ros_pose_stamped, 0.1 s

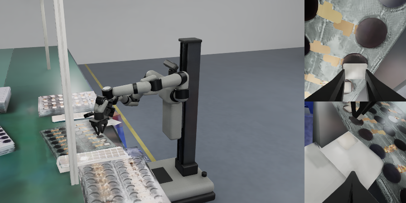R 538 96 38, 37 81 -45, 92 -26 30, 0. L 601 263 35, 1 1 -100, -83 -56 -1, 28. Base. Camera 886 1932 835, -32 -88 -34, -94 34 0
right_pose: {position: {x: 0.5378, y: 0.0964, z: 0.0382}, orientation: {x: -0.629, y: -0.575, z: -0.482, w: 0.202}}
right_gripper: {position: 0.0000}
left_pose: {position: {x: 0.6007, y: 0.2634, z: 0.0350}, orientation: {x: -0.883, y: 0.469, z: -0.003, w: 0.004}}
left_gripper: {position: 0.0283}
base: {forward: 0.0000, left: 0.0000, turn_left: 0.000}

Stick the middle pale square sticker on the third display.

right_pose: {position: {x: 0.5378, y: 0.0964, z: 0.0383}, orientation: {x: -0.629, y: -0.575, z: -0.482, w: 0.202}}
left_pose: {position: {x: 0.6001, y: 0.2654, z: 0.0280}, orientation: {x: -0.883, y: 0.468, z: -0.002, w: 0.004}}
left_gripper: {position: 0.0179}
base: {forward: -0.0003, left: 0.0003, turn_left: 0.000}
